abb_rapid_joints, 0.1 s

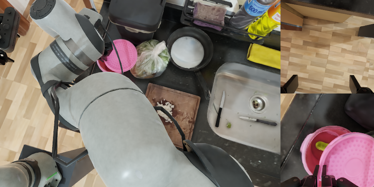R joints 52 36 -4 -90 -10 121 23, 481 173 136, 10 -19 -98, 48 -85 21, 8. L joints 29 -12 -8 -147 -2 135 101, 408 460 206, 0 0 -100, -98 -18 0, 88. Camera 251 -38 867, 18 5 -98, 27 -96 0
T_ROB_R: MoveAbsJ [51.8,35.9,-4.1,-89.9,-9.7,120.9,23.3], vmax, fine, tool0;
T_ROB_R: g_MoveTo 7.8;
T_ROB_L: MoveAbsJ [28.8,-12.2,-8.1,-146.7,-2.3,135.2,101.4], vmax, fine, tool0;
T_ROB_L: g_MoveTo 88.0;

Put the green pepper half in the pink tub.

T_ROB_R: MoveAbsJ [51.7,36.3,-3.9,-89.3,-9.7,120.7,23.4], vmax, fine, tool0;
T_ROB_R: g_MoveTo 0.2;
T_ROB_L: g_MoveTo 88.2;
